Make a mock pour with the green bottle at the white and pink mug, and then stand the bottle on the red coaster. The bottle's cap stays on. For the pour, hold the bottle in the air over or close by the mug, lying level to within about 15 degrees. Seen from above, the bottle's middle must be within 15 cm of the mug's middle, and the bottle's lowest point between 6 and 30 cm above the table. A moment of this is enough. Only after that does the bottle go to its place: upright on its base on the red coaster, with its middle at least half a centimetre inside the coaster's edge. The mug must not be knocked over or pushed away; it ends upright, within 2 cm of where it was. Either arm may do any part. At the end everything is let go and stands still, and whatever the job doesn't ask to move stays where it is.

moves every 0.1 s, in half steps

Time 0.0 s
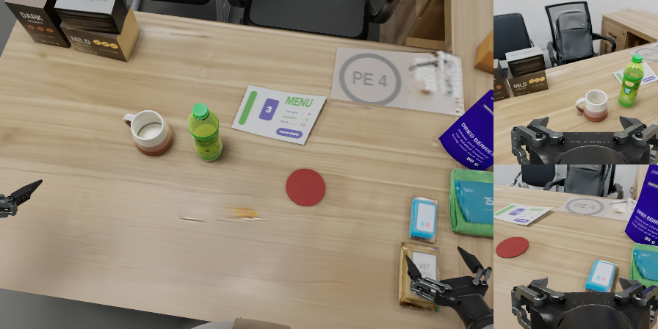C570 R591706285488559580599500515103e573658138 L403669312543557570585500447104e385639172

L507502507500502500500e493498507
L530510528504510499500e475492528
L564522554508520497500e453484555
L592536570508528497500e435474584
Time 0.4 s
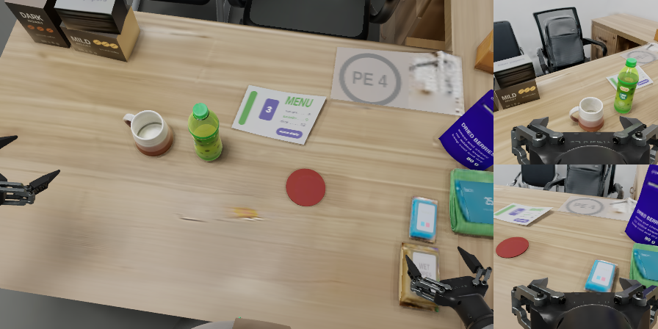C570 R591706285488559580599500515103e573658138 L413671320550554568579502439104e379636180

L617546575507532495500e428466609
L632556569505532493500e430460626
L639570556503530494500e440456639
L635576540501528494500e453452646
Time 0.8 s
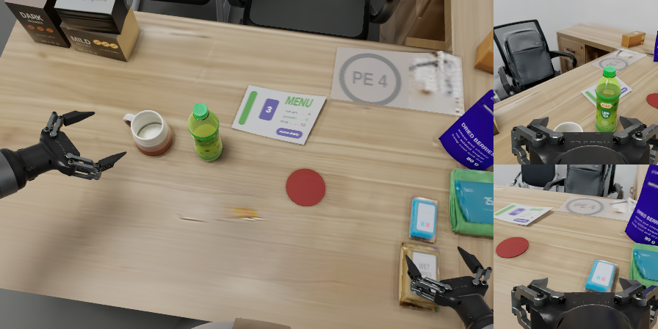C570 R591706285488559580599500515103e573658138 L441682334567548557564502423104e366628205

L622580524499524494500e469452643
L601578513497518496500e484456633
L575572502496512499500e495462614
L550554499496508499500e502470587
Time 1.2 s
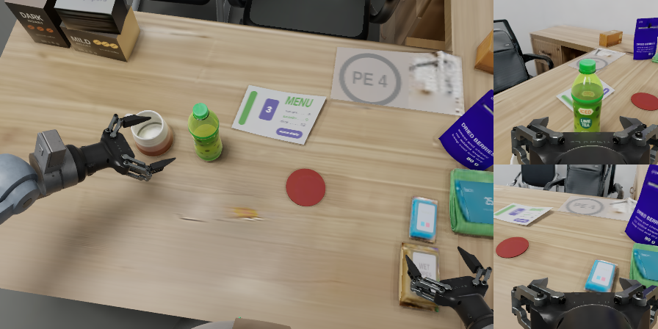C570 R591706285488559580599500515103e573658138 L460695337575546548554500416104e362620230

L528538496498506500500e503482552
L508520497e503494520
L498506500
L497498505
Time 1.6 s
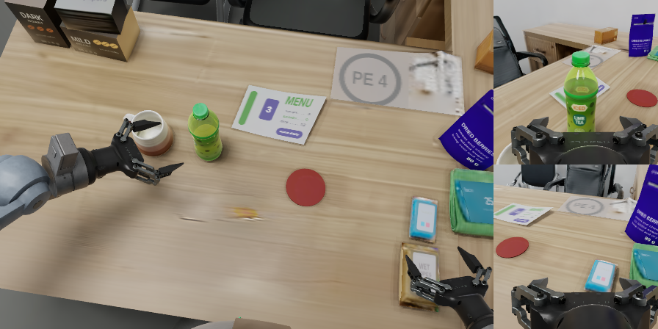C570 R591706285488559580599500515103e573658138 L463699336576546546552499415104e362618236

hold
hold
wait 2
L522514513
L544528528
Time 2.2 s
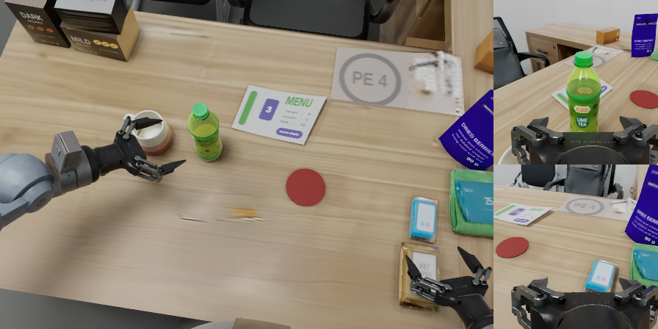C570 R591706285488559580599500515103e573658138 L466700339576546547553500415104e363617241

L541528521
L537532521
L546536528
L541528521
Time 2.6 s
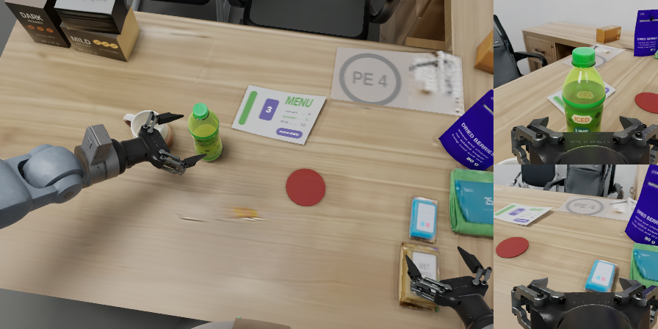C570 R591706285488559580599500515103e573658138 L475706344576546546552500415104e369612259

L531526518498500500489
L532526524498498500489
L524518515500500500491
L513510508500500500480
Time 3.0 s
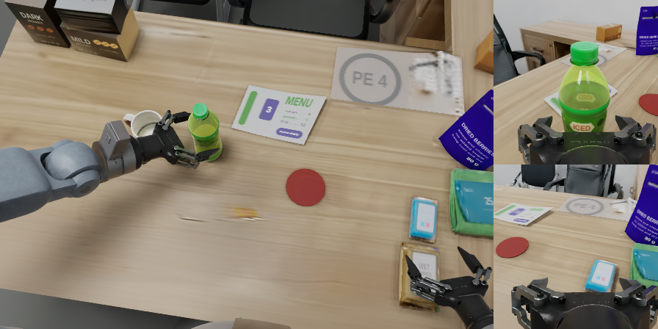C570 R591706285488559580599500515103e573658138 L480709347576546546552499415091e373612269

L511510507498498500482
L511506505500500500460
L504504501500500500460
L498504500500500500460
